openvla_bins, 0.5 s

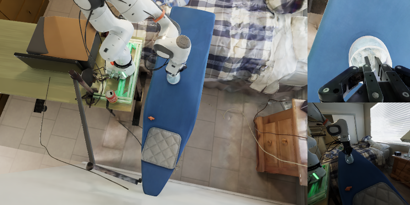R 132 -184 1163, 0 27 96, 97 -24 7, 15. Camera 1140, 0 -27 -96

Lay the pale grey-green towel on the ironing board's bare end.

128 129 132 128 128 128 44
